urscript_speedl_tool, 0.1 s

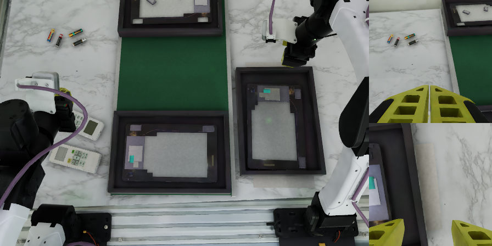R 244 752 430, -24 97 11, 12 -8 99, 43. L -287 653 280, 6 48 88, 100 1 -8, 0. Camera 856, -2 95 30, 100 3 0

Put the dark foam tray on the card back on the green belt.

speedl(in_tool([-0.015, 0.001, 0.054, -0.04, -0.01, -0.01]), a=5) # right
rq_move(134) # right
speedl(in_tool([0.000, 0.000, 0.000, 0.00, 0.00, 0.00]), a=5) # left
rq_move(255) # left
